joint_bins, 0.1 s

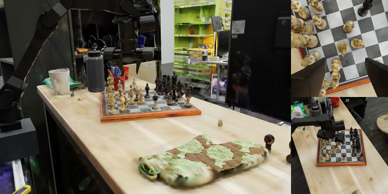R joints -15 123 121 -82 -14 -66, 431 -77 161, 16 20 -97, 78 -63 0, 50. Camera -15 -892 324, 51 81 -28, 84 -54 -1

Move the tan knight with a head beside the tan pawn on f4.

done
